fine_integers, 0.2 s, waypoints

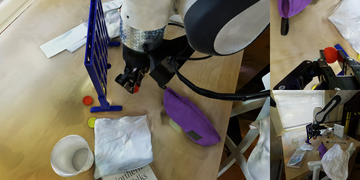R 680 253 95, 8 13 -99, 53 83 15, 29. Camera 657 484 531, 4 -45 -89, -100 -9 0
68005,25280,9513,8677,29726,2291,2911

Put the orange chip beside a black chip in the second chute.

66896,23910,14682,6000,28525,1590,21
